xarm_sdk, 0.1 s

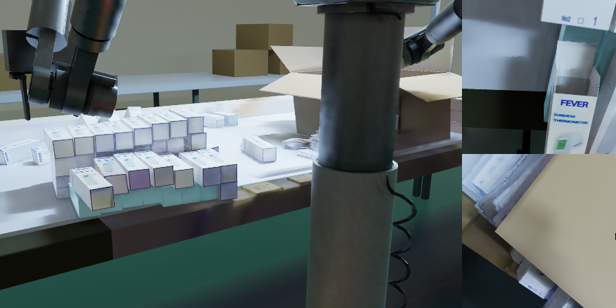R 400 -378 279, 27 1 -96, 62 -77 16, 71. L 481 435 206, 1 2 -100, 2 -100 -2, 94. Camera -590 691 370, 80 -55 -24, -56 -83 0
right.set_servo_cartesian([399.9, -377.6, 278.5, 170.3, -12.7, 41.0])
right.set_gripper_position(640)
left.set_servo_cartesian([481.1, 435.3, 206.0, -179.0, -0.8, 1.0])
left.set_gripper_position(849)

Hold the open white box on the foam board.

right.set_servo_cartesian([400.2, -354.2, 296.5, 170.2, -12.6, 41.6])
right.set_gripper_position(585)
left.set_servo_cartesian([481.1, 435.2, 205.8, -178.9, -0.8, 1.0])
